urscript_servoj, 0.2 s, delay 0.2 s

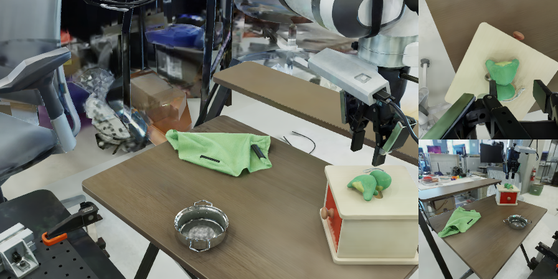R joints -9 46 -2 -73 2 121 -4, 737 -128 188, 0 2 -100, 11 99 1, 48. Camera 97 -582 649, 49 71 -51, 82 -57 0
servoj([-0.1557, 0.8079, -0.0308, -1.2818, 0.0303, 2.1058, -0.0699])
rq_move(116)

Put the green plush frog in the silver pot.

servoj([-0.1494, 0.8715, -0.0369, -1.2002, 0.0217, 2.0927, -0.0607])
rq_move(118)
